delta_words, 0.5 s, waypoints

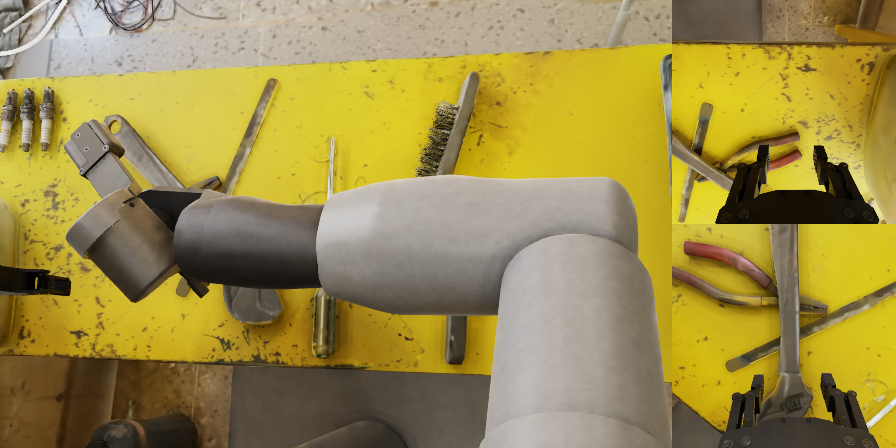R -335 755 142, -20 95 23, 74 0 67, 54. L -507 727 81, 1 100 1, -100 1 4, 42. Camera 843, -22 96 18, 97 22 0

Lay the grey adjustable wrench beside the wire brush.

R left 13 down 59 away 15 tipaway 0 open 1 L right 0 open 1
